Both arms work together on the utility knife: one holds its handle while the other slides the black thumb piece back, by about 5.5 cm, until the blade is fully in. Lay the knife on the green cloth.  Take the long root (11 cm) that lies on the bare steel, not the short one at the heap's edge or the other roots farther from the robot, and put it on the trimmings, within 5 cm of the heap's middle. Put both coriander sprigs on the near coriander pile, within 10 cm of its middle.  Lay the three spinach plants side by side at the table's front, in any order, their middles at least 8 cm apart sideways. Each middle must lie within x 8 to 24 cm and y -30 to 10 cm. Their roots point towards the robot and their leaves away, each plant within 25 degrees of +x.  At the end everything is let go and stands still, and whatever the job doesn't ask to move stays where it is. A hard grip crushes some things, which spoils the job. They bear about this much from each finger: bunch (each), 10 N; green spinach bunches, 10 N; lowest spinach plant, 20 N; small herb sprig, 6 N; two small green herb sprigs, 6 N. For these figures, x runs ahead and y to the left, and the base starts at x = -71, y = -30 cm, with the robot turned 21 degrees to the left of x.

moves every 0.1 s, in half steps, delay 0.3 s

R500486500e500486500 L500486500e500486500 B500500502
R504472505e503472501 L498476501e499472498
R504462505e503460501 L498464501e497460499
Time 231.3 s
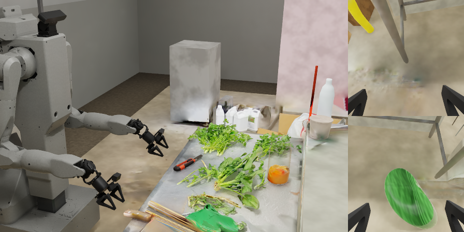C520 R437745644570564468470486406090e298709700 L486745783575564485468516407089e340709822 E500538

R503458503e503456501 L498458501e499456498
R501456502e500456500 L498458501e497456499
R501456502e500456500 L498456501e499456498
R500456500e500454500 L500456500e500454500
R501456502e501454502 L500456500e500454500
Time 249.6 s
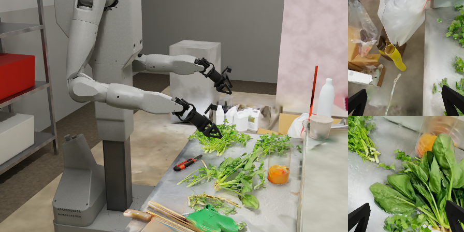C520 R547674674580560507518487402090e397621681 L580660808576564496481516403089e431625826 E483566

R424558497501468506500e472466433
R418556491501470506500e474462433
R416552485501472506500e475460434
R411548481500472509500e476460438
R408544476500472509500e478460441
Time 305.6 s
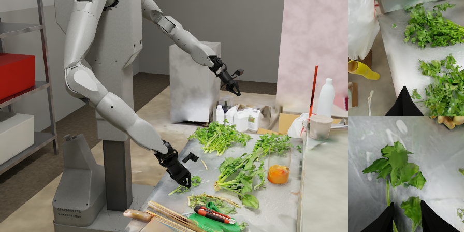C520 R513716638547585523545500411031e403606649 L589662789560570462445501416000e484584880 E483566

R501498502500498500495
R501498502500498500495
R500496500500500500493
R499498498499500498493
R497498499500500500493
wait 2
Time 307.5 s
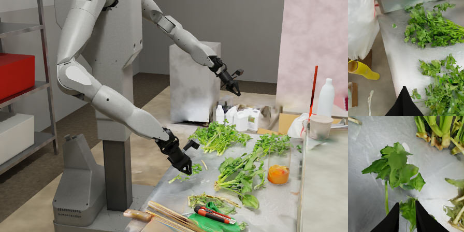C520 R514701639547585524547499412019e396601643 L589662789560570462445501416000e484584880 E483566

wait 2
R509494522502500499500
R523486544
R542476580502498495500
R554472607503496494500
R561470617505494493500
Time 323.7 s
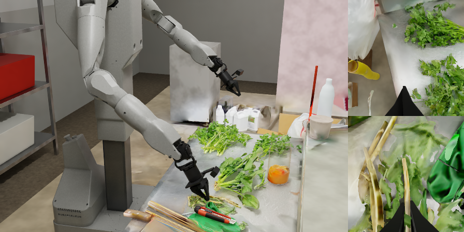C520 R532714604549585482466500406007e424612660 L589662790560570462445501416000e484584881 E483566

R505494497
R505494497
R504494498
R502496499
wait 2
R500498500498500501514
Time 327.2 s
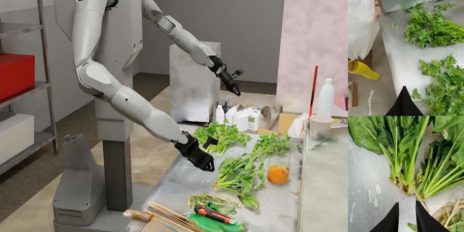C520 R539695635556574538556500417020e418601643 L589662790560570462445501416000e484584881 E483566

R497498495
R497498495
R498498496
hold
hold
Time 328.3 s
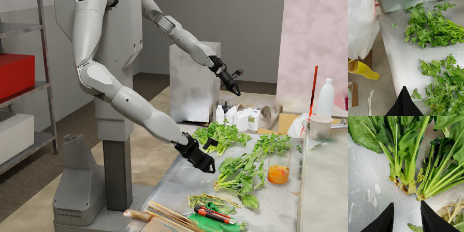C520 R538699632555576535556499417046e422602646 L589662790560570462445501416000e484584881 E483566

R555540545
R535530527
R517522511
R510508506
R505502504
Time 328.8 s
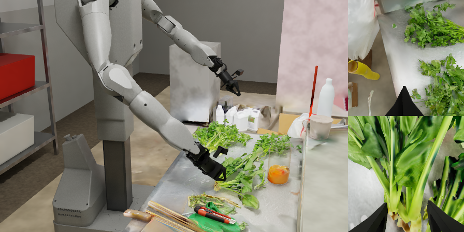C520 R551711642555575538557500418047e439606656 L589662790560570462445501416000e484584880 E483566

R504498507
R503496505
R503496505
R503498505
R502498504
R503496505
R502496504
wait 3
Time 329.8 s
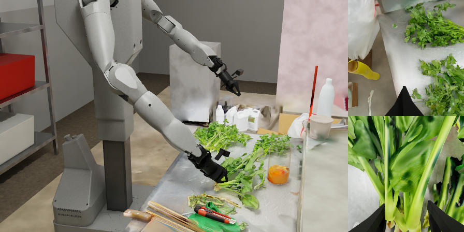C520 R552712641555574537557499418047e443606659 L589662790560570462445501416000e484584881 E483566

R498500501500500500495
R498498501500500500495
R501498502500500500493
R500498500500500500493
R500498500500500500493
R499500498500500500493
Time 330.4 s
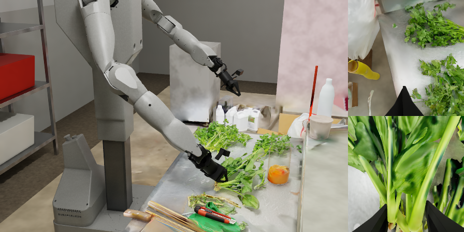C520 R552712642555574538557499418039e443606659 L589662790560570462445501416000e484584881 E483566

R500498500500500500494
hold
hold
hold
hold
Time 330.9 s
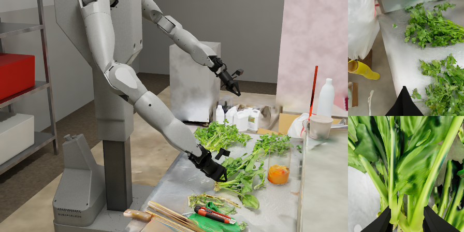C520 R552712642555574538557499418032e443606659 L589662790560570462445501416000e484584881 E483566

R499488498
R499478498
R502452499
R494438489
R493432486
R494438485
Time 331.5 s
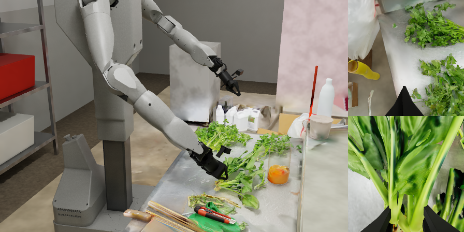C520 R553708645554575539558500418032e440606656 L589662790560570462445501416000e484584881 E483566

R495464491
R498486496
hold
hold
hold
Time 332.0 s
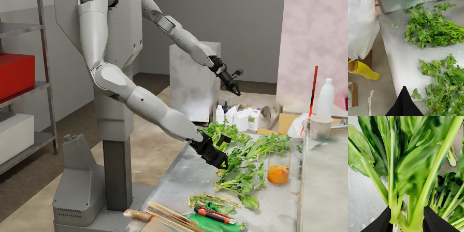C520 R552697642555575538558499418032e431604650 L589662790560570462445501416000e484584881 E483566

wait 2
R492496502501508502500
R483494507500516504500
R466496513501526506500
R454498515501532511500
R447500514501534511500
R448500518503534510500
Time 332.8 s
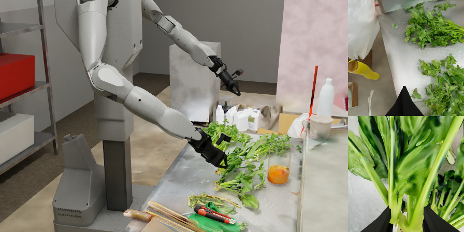C520 R551695644558575532547501412032e425606650 L589662790560570462445501416000e484584881 E483566

R452500520503534510500
R452502529503534510500
R455502535505532509500
R454504533505534509500
R455504530503534510500
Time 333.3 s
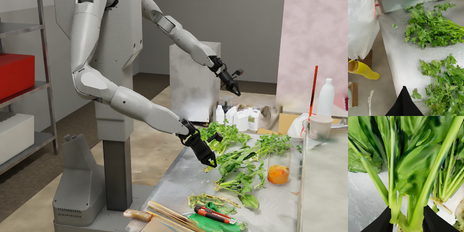C520 R540694644558581512515503401032e409610655 L589662790560570462445501416000e484584881 E483566

R456502532505534509500
R458504536506534508500
R458504533505536509500
R458504533505536509500e474522576
R462504536505534506500e478518575
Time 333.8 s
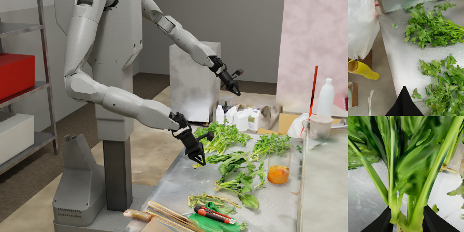C520 R529695648553585495483505402032e399617670 L589662790560570462445501416000e484584881 E483566

R461502529504534507500
R460502519503536510500
R463502533505536509500
R465502536505536506500e497508581
R464504535505536506500e497504572
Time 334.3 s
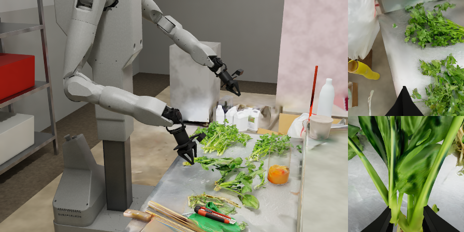C520 R518696650541589479451502413032e394622690 L589662790560570462445501416000e484584881 E483566

R460504523504536507500
R464514512499534507500
R472526528503528505500
R484546526504512503500e502498512
R493558513e501498481
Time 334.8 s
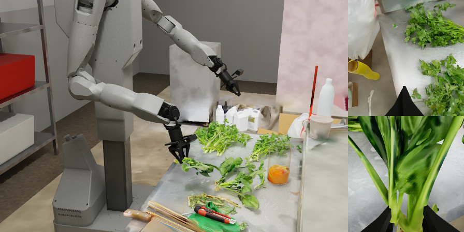C520 R507697654525592469426498433031e394624707 L589662790560570462445501416000e483584881 E483566

R494550485
R494538476
R504524487
R511516492
R510506493
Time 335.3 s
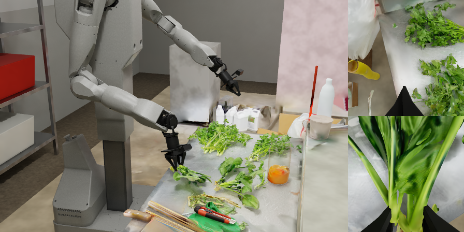C520 R503711660521593471422499437031e395625712 L589662790560570462445501416000e483584881 E483566

R506500495
R505498497
R503498496
R503498496
R504498498
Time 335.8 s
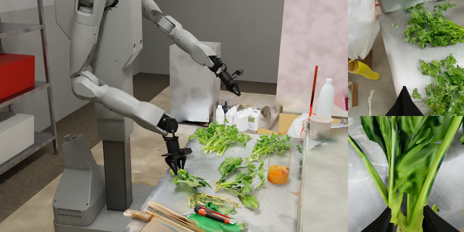C520 R504714659522593470422499438031e397625710 L589662790560570462445501416000e483584881 E483566

R503498496
R501498497
R502496499
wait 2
R500498500500502500520
R500498500500502500520
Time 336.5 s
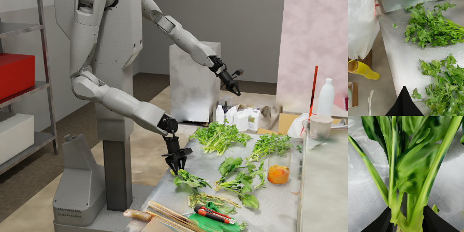C520 R504714659523593470422499437031e397625710 L589662790560570462445501416000e483584881 E483566

R500498500500500500512
R502496499
R502496499
hold
hold
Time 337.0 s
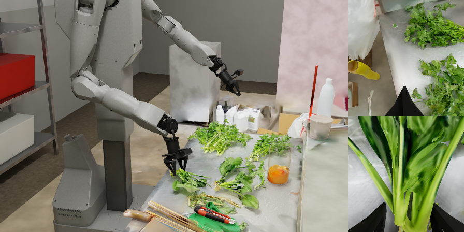C520 R504714658523593470422499437051e397625710 L589662790560570462445501416000e483584881 E483566

R500476500
R500454500
R501446502501488497500
R498456505503476496500
R489464501501466497500
R484464490497464499500
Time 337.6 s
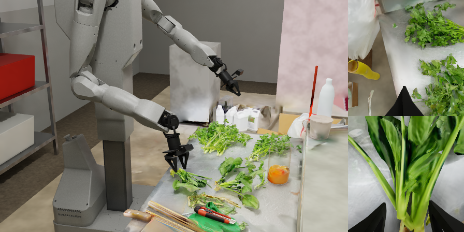C520 R507706658525592470424500435051e394624708 L589662790560570462445501416000e483584881 E483566

R490460485496464497500e446474384
R496456484496462497500e454466368
R506458486498456496500e467460355
R515454477498452496500e480452346
R523462470498450496500e500444335
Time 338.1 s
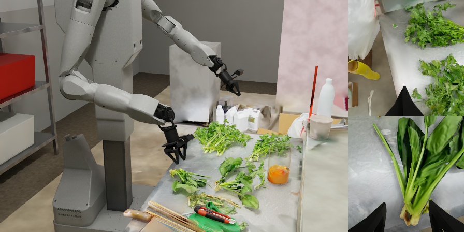C520 R506698660534592480445502417051e386621693 L589662790560570462445501416000e483584881 E483566

R531470468498448496500e518436331
R541478465498446496500e536428330
R549482459497444495500e552424331
R552486453497442495500e563418339
R552488448496440493500e571416350
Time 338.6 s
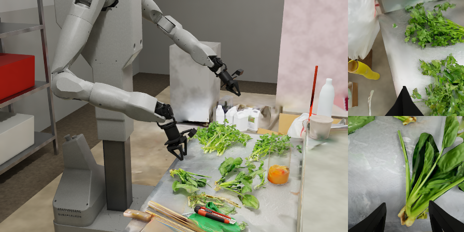C520 R510693659542591492472504404051e385613668 L589662790560570462445501416000e483584881 E483566

R554488443495440494500e577418365
R554488438495442494500e580422384
R555486437495446494500e580432407
R557482436494450492500e577444431
R555484446495454494500e572458451
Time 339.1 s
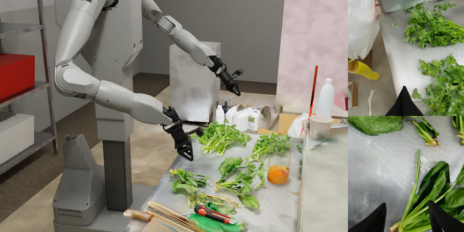C520 R520693656545588512513506401051e397601644 L589662790560570462445501416000e483584881 E483566

R552486457496458493500
R550486463498462492500
R548488466499464494500
R545490470497464495500
R547490469497464495500
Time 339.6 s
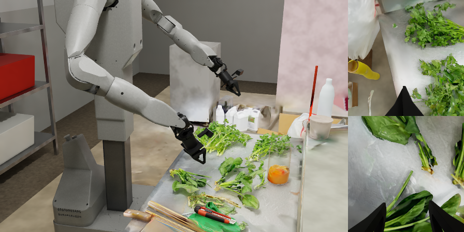C520 R530692649543586527547504412051e411593634 L589662790560570462445501416000e483584881 E483566

R549492477499464494500
R551496485501466493500
R548516502500478496500
R545532513501490497500
R528524519
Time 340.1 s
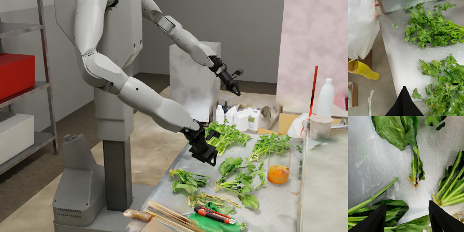C520 R538692642535585539574500433051e425592634 L589662790560570462445501416000e483584881 E483566

R507510519
R496502509
R495500496
R495502496
R495500496
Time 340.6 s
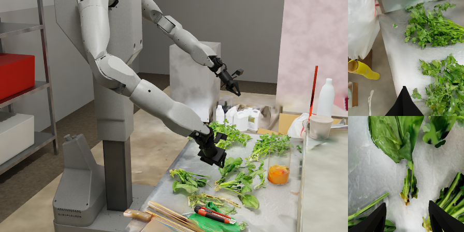C520 R545696645534584541577499437051e435594639 L589662790560570462445501416000e483584881 E483566

hold
hold
hold
hold
hold
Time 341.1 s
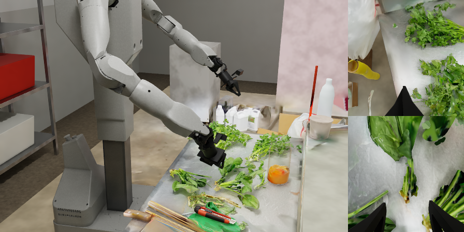C520 R545697644534585541577499436051e435594639 L589662790560570462445501416000e483584881 E483566

R509518513500502500485
R519536524500502500485
R536556542500502500492
R546568566
R548556563
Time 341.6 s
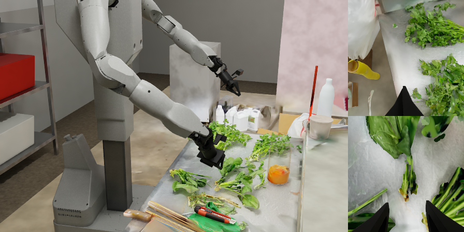C520 R544700642534585539576499435034e438596642 L589662790560570462445501416000e483584881 E483566

R541546548
R527530526
R515520508
R510508502
R508500503
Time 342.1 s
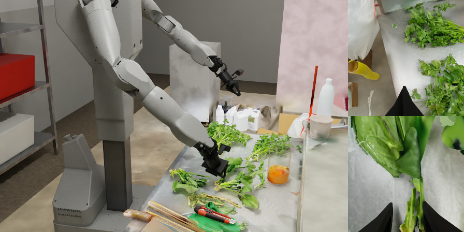C520 R551715654534585541576501435035e450601656 L589662790560570462445501416000e484584881 E483566

R506496503
R506494503
R506496503
R506496503
R506494503
R504496503
hold
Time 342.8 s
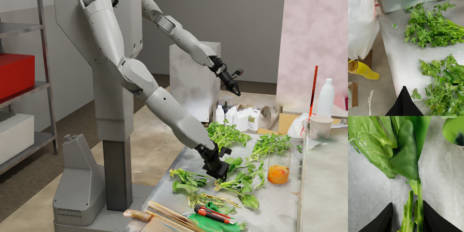C520 R552716653534585540576500435035e453602660 L589662790560570462445501416000e484584881 E483566

hold
hold
R501498502500502500495
R500498500500502500495
R498498501500500500493
R499498498500500500493
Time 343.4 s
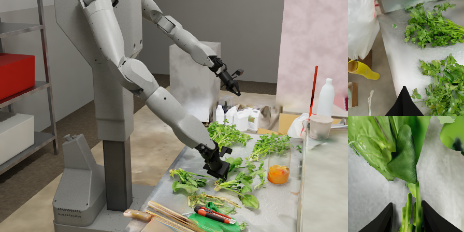C520 R552716653535585540576500435033e454602660 L589662790560570462445501416000e484584881 E483566

R499498498500500500493
R499498498500500500493
R499498498500500500493
R499498498500500500495
hold
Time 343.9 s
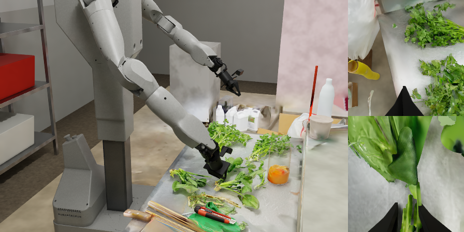C520 R553716653535585540576500435020e454602660 L589662790560570462445501416000e484584881 E483566

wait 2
R500488500500500500507
R500478500
R499454498
R495438491
R493434486
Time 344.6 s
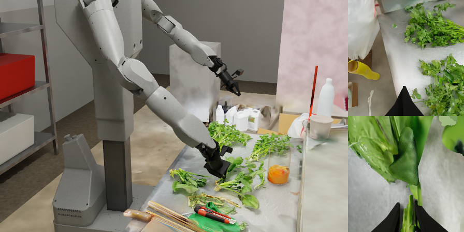C520 R553714655535585540577499436018e451601657 L589662790560570462445501416000e484584881 E483566

R493438483
R494464489
R496486497
hold
R498500505
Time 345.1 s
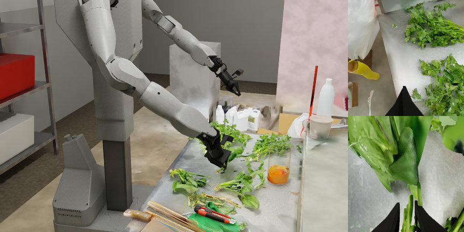C520 R553701653535585539576499435018e443598647 L589662790560570462445501416000e484584881 E483566

R500498504
R502496504
R502496504
hold
hold
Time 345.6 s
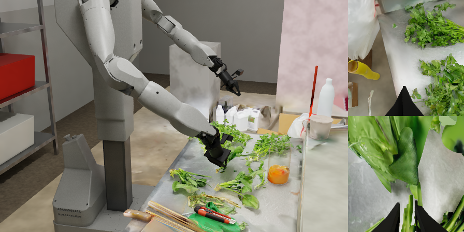C520 R553701653535585539576499435018e442598646 L589662790560570462445501416000e484584881 E483566

hold
R493496504500510500500
R486496507500518500500
R468498512500528500500
R453502504499536503500
R445502504499538503500
R446502510499538503500
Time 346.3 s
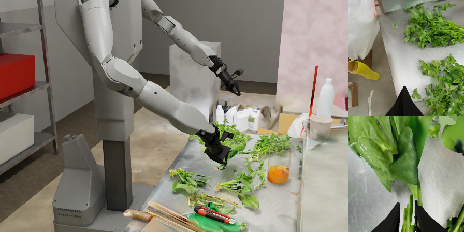C520 R553699657540584536568499426018e436599646 L589662790560570462445501416000e484584881 E483566

R450502517499538503500
R450504521501536502500
R452506520500536500500
R452508525501538502500
R452510534504538503500
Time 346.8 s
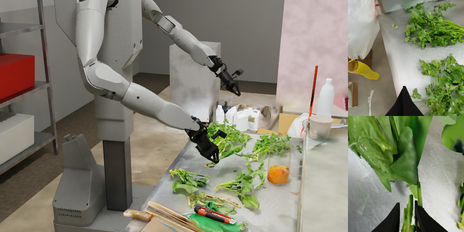C520 R543698658550585519537499407018e419604646 L589662790560570462445501416000e484584881 E483566

R453510536503536501500
R454510533501536502500
R453510531503538501500
R456510532503538501500
R457510534503538501500
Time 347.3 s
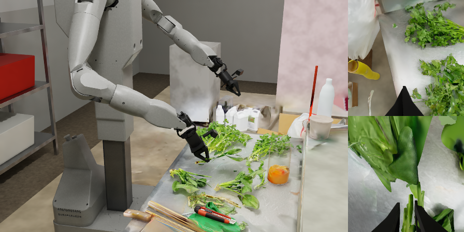C520 R534698661553585499502498400018e405611657 L589662790560570462445501416000e484584881 E483566

R457510534503538501500
R458508533503540501500
R462512531502538499500
R467516531504538498500
R473538525502524499500
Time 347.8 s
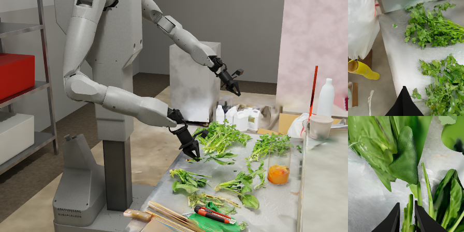C520 R524700665549585481467498406018e395618675 L589662790560570462445501416000e484584881 E483566

R480558517502508499500
R488560502
R494550488
R508528485
R511516492
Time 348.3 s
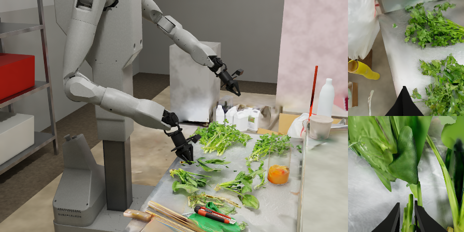C520 R516712672545586476452501412018e392622689 L589662790560570462445501416000e484584881 E483566

R507506496
R504500498
hold
hold
R502498499
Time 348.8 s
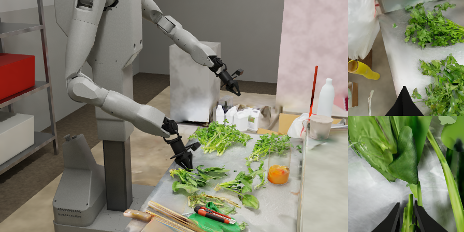C520 R517716669546585474451500413018e395622688 L589662790560570462445501416000e484584881 E483566

hold
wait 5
R500498500500500500514
R502496499500500500514
R500498500500500500509
hold
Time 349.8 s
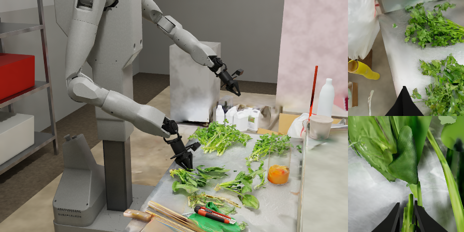C520 R518716669546585474451499413026e395622688 L589662790560570462445501416000e484584881 E483566

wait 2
R500478500
R500456500
R500428500500496500500
R496414497500494500500
R500408475498492501500
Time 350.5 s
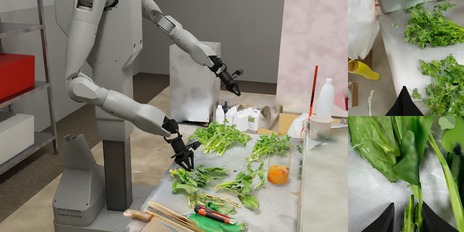C520 R519710671547585474452500412031e393622687 L589662790560570462445501416000e484584881 E483566

R509408457498490501500
R527440425500488500500
R541470402500488500500
R546490384496490502500
R550488379496490500500e555466402
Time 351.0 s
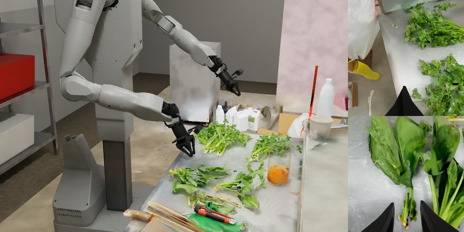C520 R521693666549585479459501409031e391619680 L589662790560570462445501416000e484584881 E483566

R552492387497488499500e558462404
R554494384497488499500
R549510407
R546524440
R525522483
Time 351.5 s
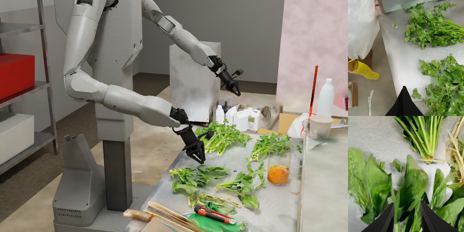C520 R532693641550585485469501405031e402614663 L589662790560570462445501416000e483584881 E483566

R507510505
R498502505
hold
hold
R511518492501496502517
